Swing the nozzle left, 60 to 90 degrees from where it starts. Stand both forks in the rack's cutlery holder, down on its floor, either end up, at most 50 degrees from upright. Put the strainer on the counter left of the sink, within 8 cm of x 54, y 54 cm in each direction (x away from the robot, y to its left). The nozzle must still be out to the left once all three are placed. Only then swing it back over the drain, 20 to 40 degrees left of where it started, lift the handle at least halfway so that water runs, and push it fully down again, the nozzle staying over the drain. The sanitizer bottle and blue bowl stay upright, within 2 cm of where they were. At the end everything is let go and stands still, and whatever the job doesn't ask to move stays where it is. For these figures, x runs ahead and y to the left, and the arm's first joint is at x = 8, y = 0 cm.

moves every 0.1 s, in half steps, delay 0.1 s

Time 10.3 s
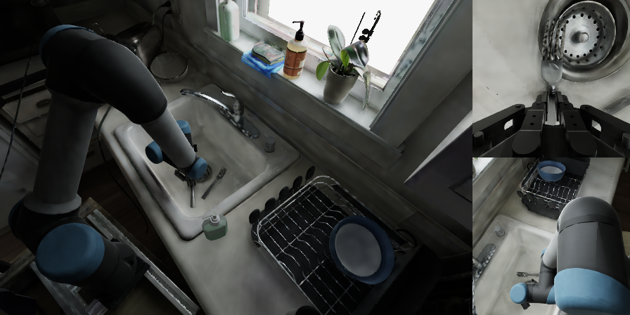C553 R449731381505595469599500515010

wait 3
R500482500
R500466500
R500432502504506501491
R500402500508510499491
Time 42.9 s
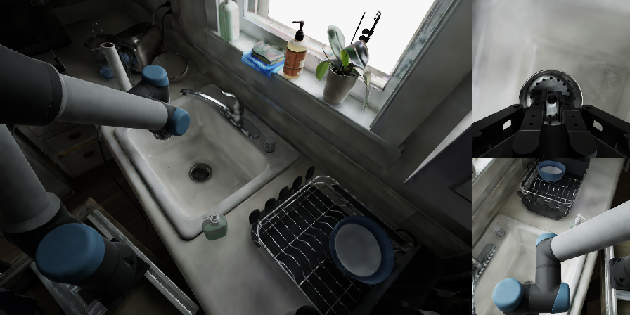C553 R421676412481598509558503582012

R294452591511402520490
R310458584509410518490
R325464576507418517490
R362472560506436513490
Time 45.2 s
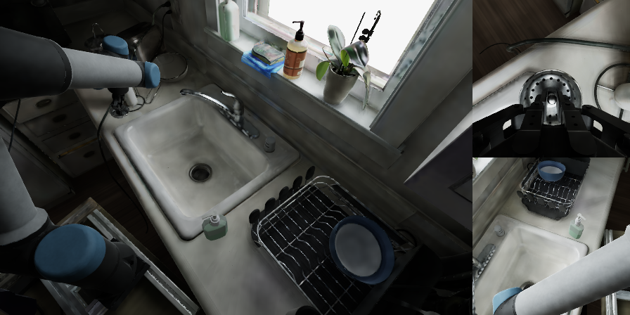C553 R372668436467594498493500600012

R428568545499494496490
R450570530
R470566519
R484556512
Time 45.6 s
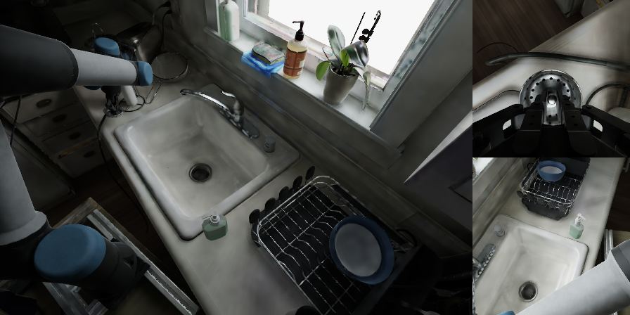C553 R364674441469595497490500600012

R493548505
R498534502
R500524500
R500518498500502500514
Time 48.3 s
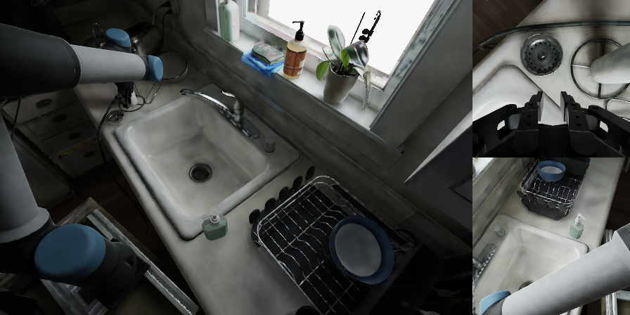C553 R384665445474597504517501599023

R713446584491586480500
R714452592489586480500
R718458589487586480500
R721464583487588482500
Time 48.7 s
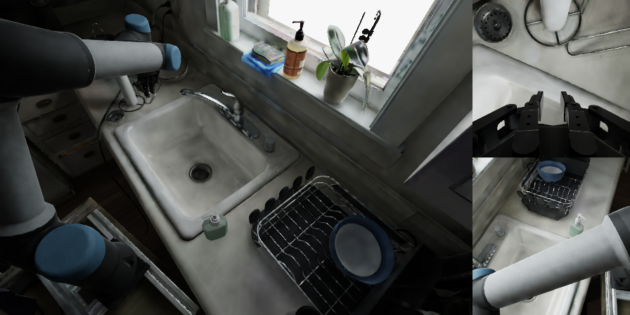C553 R412657456486599507554502584023

R724472554485592481500
R729478528485596483500
R710488492484592485500
R692496467486584489500
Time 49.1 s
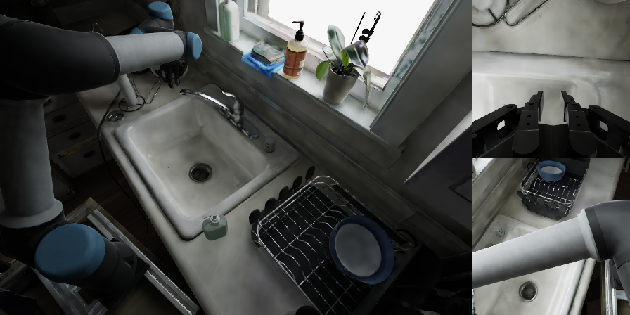C553 R438653463496600505581501558023

R651502460487568492500
R614504460491552494500
R574506470494534497500
R546506481496520499500
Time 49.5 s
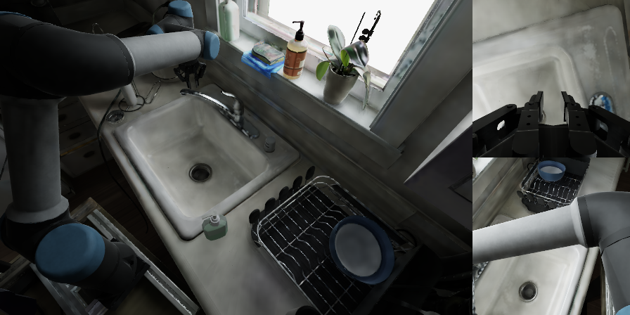C553 R455653458500600501594500535023

R526504488498510500500
R513504492
R509504495
R505504497
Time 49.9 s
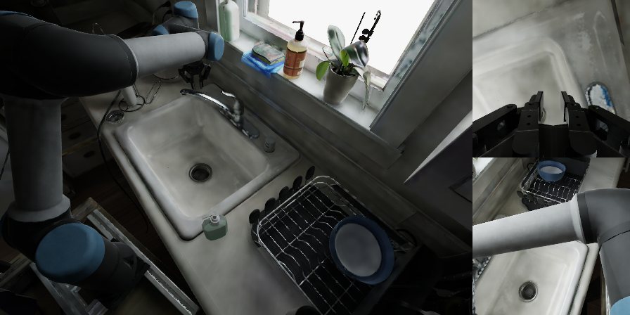C553 R458653457500600500595500531023

R505504497
R502504498
R500504498
hold
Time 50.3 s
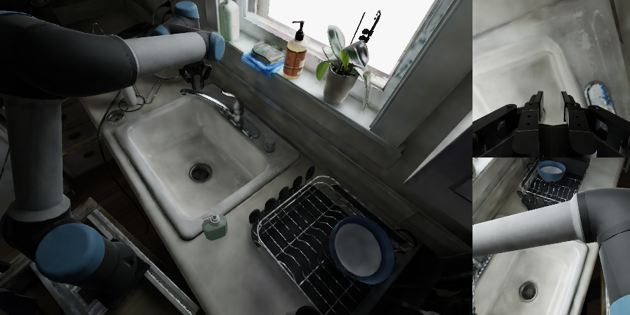C553 R458653457500600500595500531023

hold
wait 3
R494500489
R490500476
R484498451
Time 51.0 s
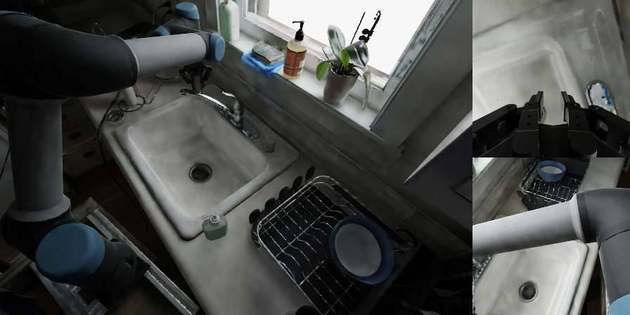C553 R458654456500600500595500530023

R479494432500498500500
R478492399502492500500
R479490373502486498500
R491490348502482498500
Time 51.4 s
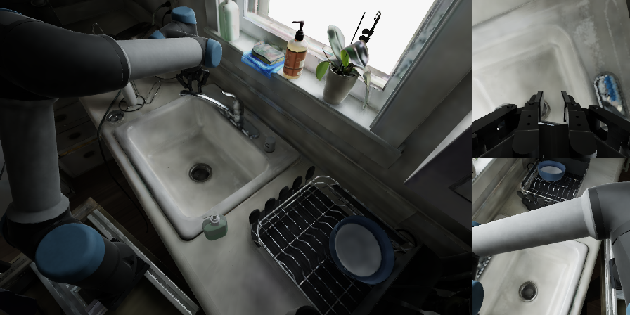C553 R456655447499600499595501532023

R501490334502478498500
R518490333502478498500
R532492333502478500500
R535492362502482500500
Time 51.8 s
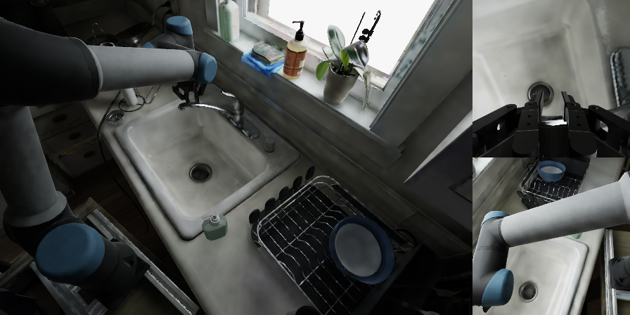C553 R456655427500600499592501540023

R533492388502484500500
R524492427502490500500
R515492456500494498500
R508492477
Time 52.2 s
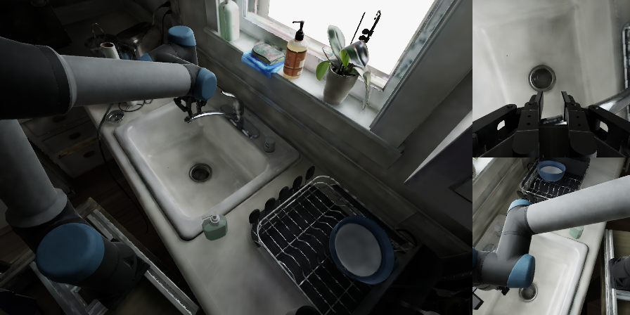C553 R460655415499600499589501545023

R504492490
R503492496
R502492498
R502492500
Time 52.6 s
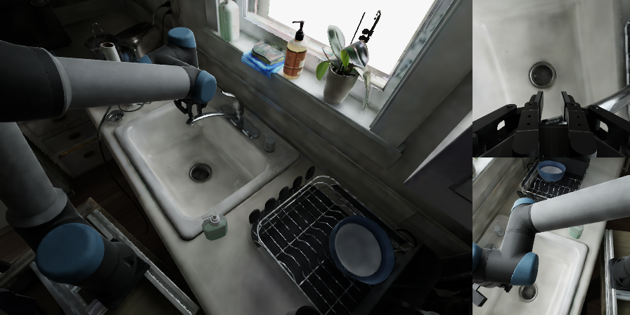C553 R460654413500600499589501546023

R502494500
R502496500
hold
hold
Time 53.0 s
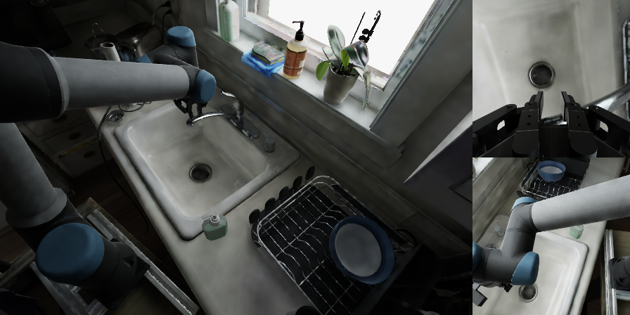C553 R460654413500600500589500546023

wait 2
R497490506
R492478509
R488446520502500498500
R485418532505500493500
R497406540512502478500
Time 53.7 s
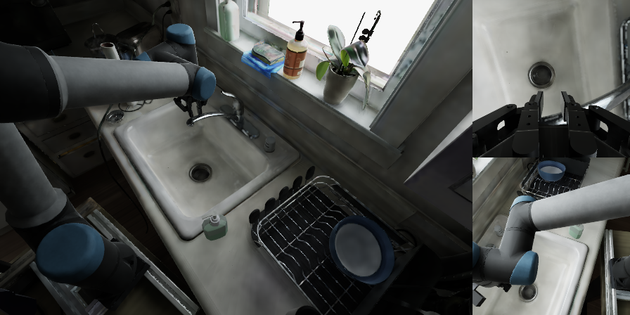C553 R460651414501600500589500546023

R513404547518504463500
R538420549526506441500
R561438549535508425500
R577454547541510412500
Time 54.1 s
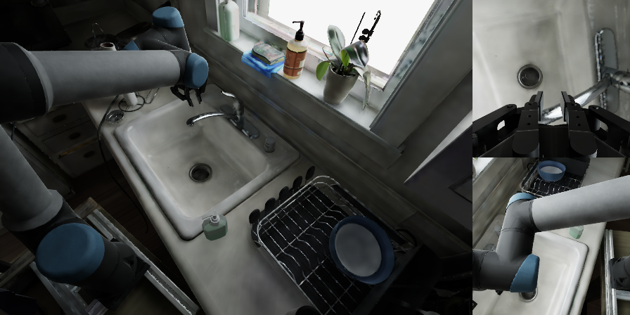C553 R462641419515599506588484544023

R585464547544512404500
R585470540544512406500
R579474537541512410500
R561482526534510429500
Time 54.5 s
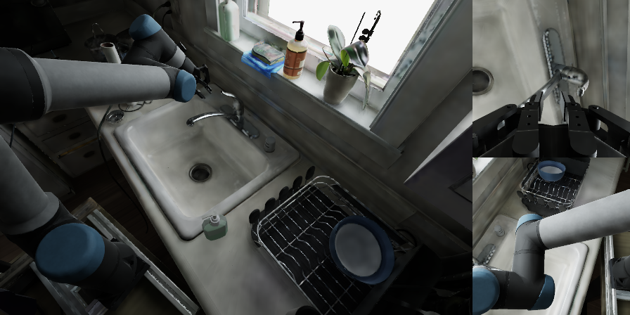C553 R473636425551584521576445534023

R545488520526506443500
R526496512516504464500
R513502506510502479500
R503506505504500488500
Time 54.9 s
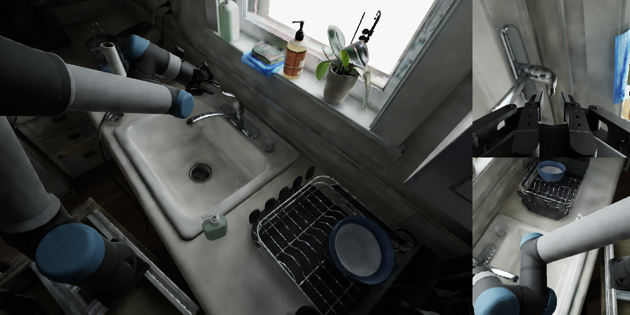C553 R480633428571564528560424524023

R500508502
R496508501
R496508501
R496508501
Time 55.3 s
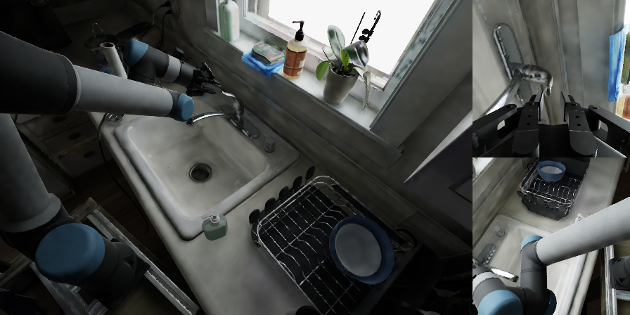C553 R480633428574561529557421522023

R496506501
R498504502
hold
hold
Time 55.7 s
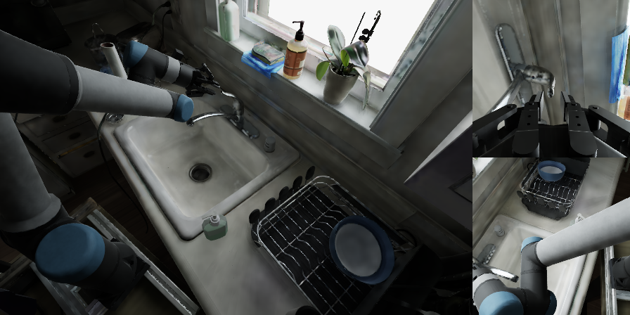C553 R480634428573561529557421523023

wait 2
R512508504
R523516510
R536528514
R550536518
R552536519
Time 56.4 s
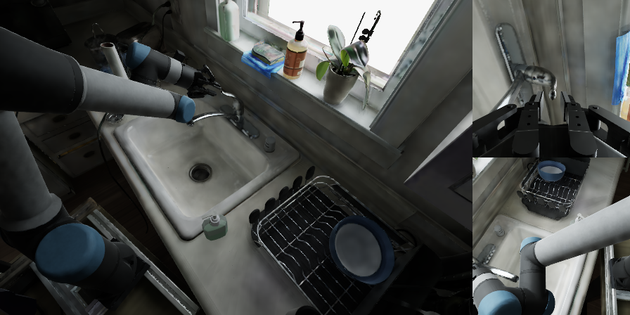C553 R481636429573562529557421523023

R548534518
R538524514
R529516511
R525506508499502504500
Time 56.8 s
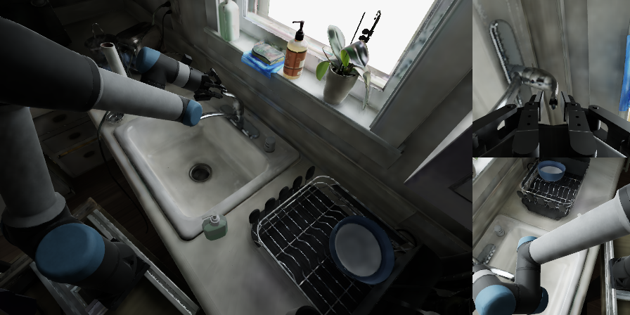C553 R487640431573562529557421524023

R521498508498502510500
R521492508496502513500
R519490505495500515500
R519486505495500515500
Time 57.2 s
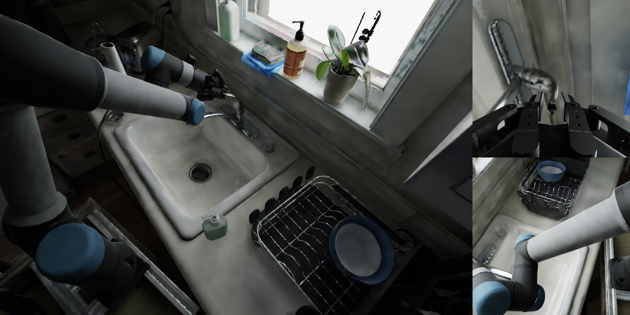C553 R489642432571564528560424524023

R517484505496500513500
R519482505496500513500
R519482505495502515500
R523480506495502519500
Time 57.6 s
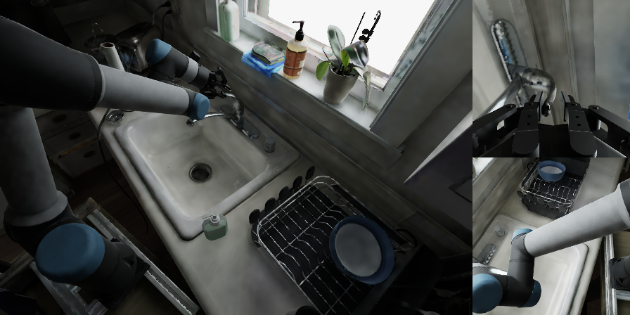C553 R490641433566570526565429527023

R529476509494502525500
R536470512491502531500
R542466515490502535500
R546462516490502537500
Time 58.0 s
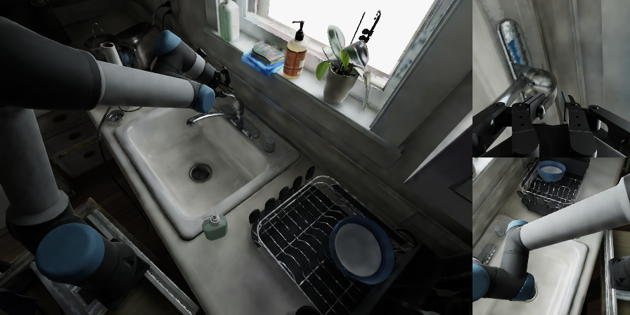C553 R492642433557580521573439531023

R548458516490502535500
R544460513493502527500
R533470510494502521500
R523480506498502514500
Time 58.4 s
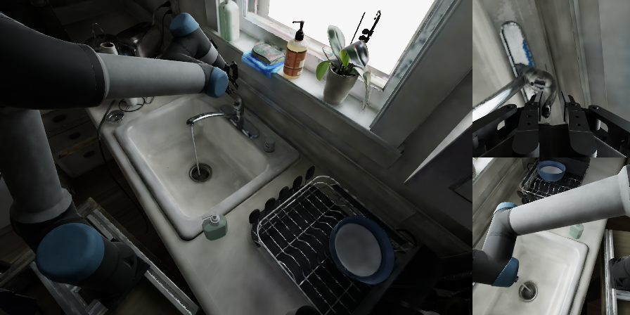C553 R497639435546587518580450533023

R516486503499500508500
R512490502
R510492502
R508494501
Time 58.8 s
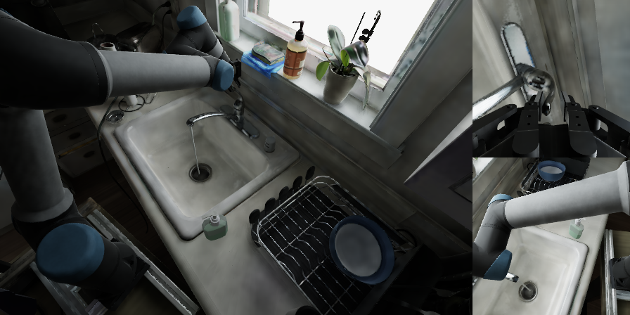C553 R498637436542589517583455533023

R506496501
R504498501
hold
hold
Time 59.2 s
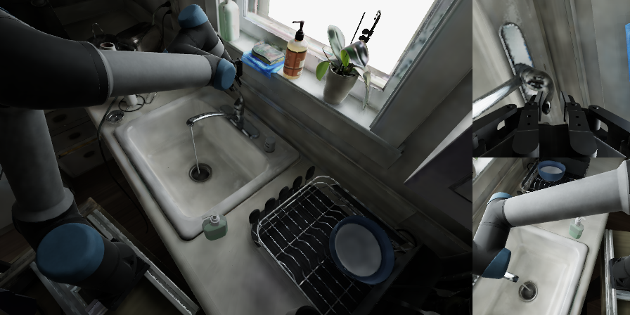C553 R499637436542589517583455533023

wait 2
R492502497503500494500
R487504494504500487500
R479506490507500481500
R473504489508500477500
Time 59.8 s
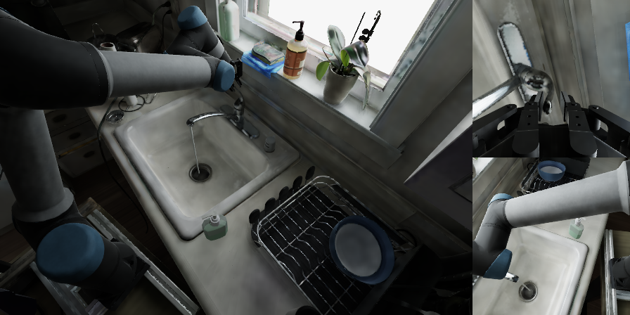C553 R499637436545588518581452532023

R471504489511500473500
R469502489511500473500
R469504489511500471500
R467504488511500471500
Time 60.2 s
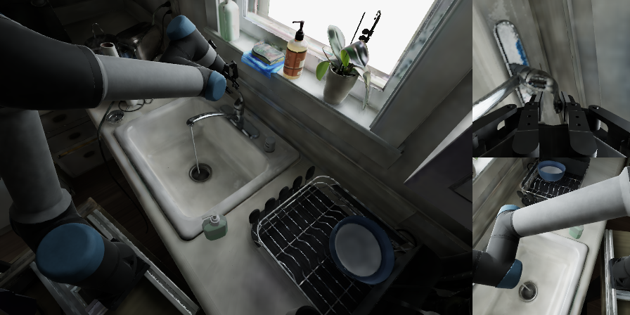C553 R496638434554581521576442530023

R467506488511500471500
R467506488511500471500
R467508488511500473500
R467512488511500473500
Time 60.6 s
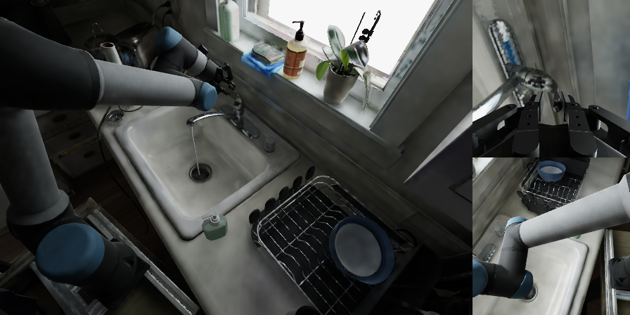C553 R494639433562574524569433527023

R469516491511500473500
R469518491511500473500
R473516491510500477500
R477514492507500481500
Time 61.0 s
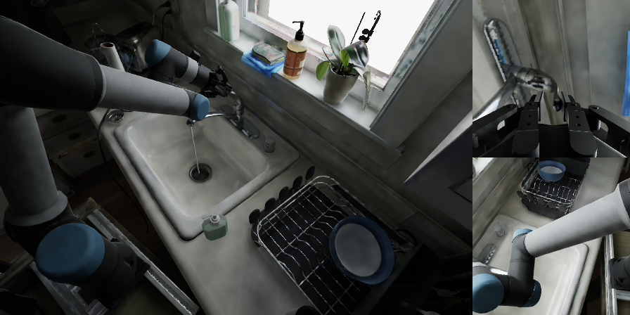C553 R491640432570566528561424524023

R479514492505498485500
R481512493504498487500
R483512495504498487500
R485512495504500488500
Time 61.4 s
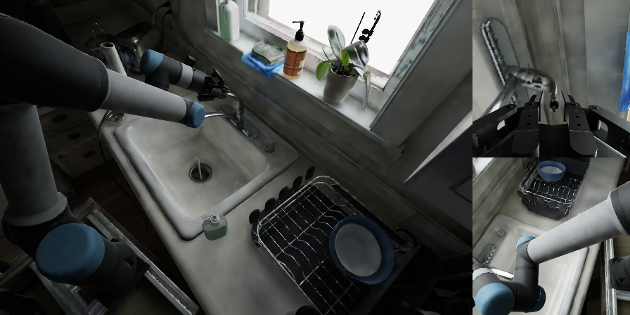C553 R489641432575559530555419521023

R485512495504500488500
R485512495504500488500
R485512495504500488500
R485512495504500488500
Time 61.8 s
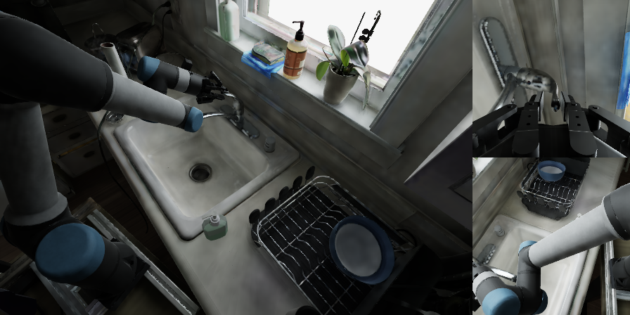C553 R488642431578554531551416519023

R485512495504500488500
R485512495502500488500
R500500500500500500500
R500500500500500500500
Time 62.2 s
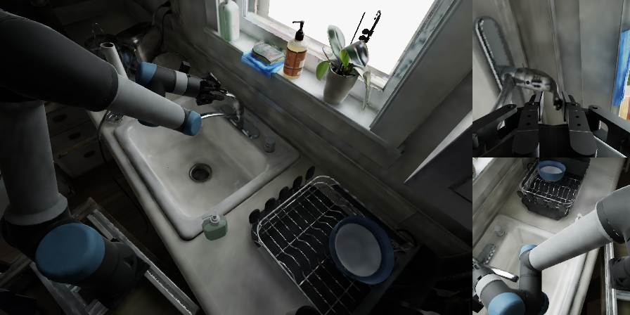C553 R487642431581550532547413517023

hold
hold
hold
hold
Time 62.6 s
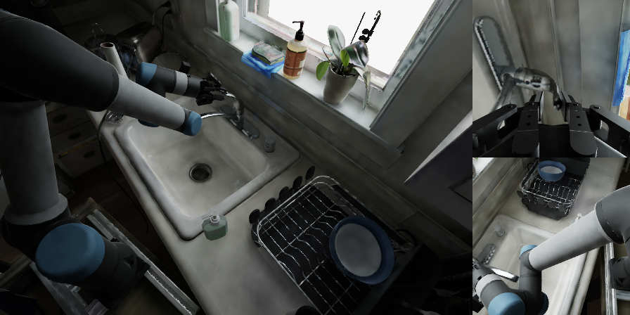C553 R487642431581550532547413517023

hold
R488492496
R477484492
R456468483
R437452475
R413428465500500500540
R393408458500500500540
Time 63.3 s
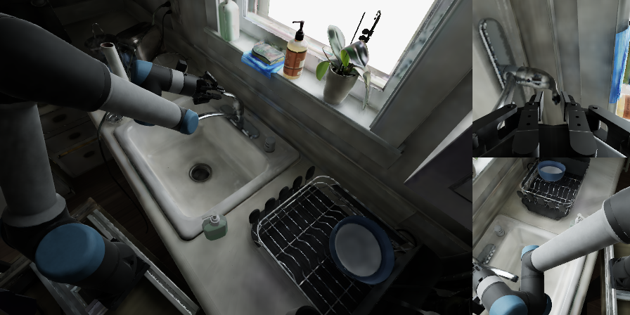C553 R484639429580550532547414517023

R382394454500500500540
R378388451500500500540
R397404459500500500540
R416420466500500498534
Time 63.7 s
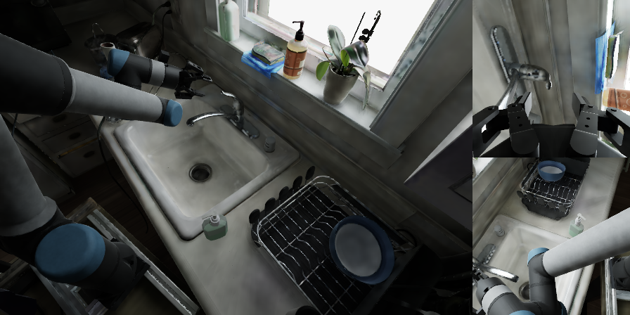C553 R471628424580551531548414517057

R443446476500500498522
R464466484500500498521
R479482490500500500507
R487490494
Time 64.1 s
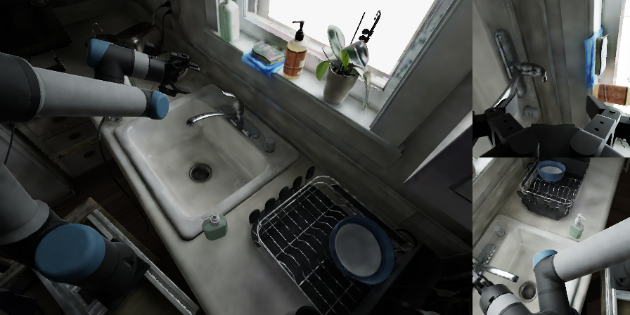C553 R463620421580550531547414517085

R492494497
R494496497
hold
hold
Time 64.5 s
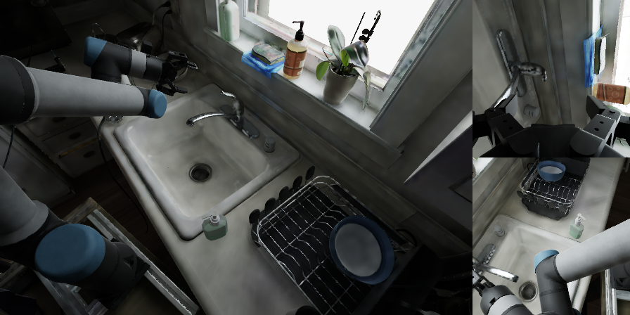C553 R462619421580551531548414517085

hold
hold
hold
hold
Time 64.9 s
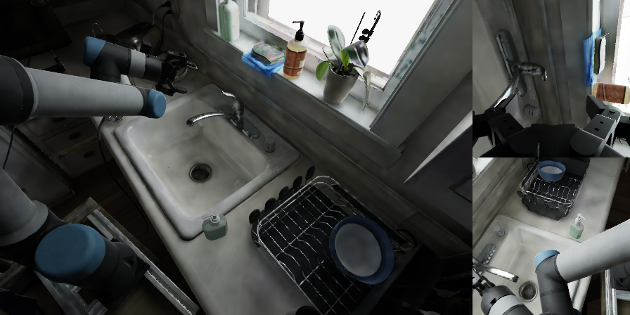C553 R462619421580551531548414517085

hold
hold
hold
hold
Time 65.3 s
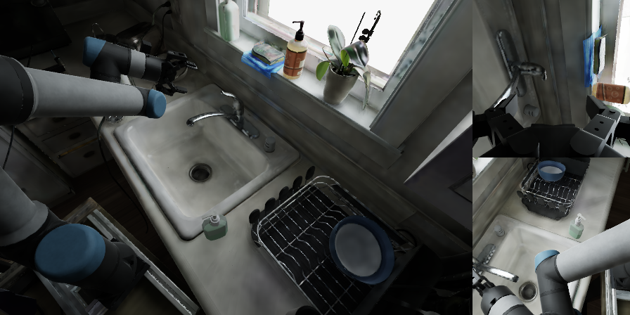C553 R462619421580551531548414517085

hold
hold
hold
hold
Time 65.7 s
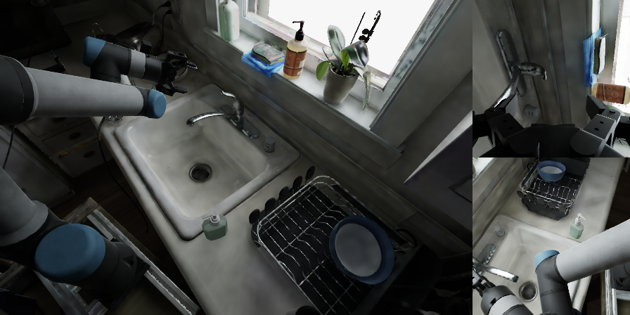C553 R462619421580551531548414517085

done
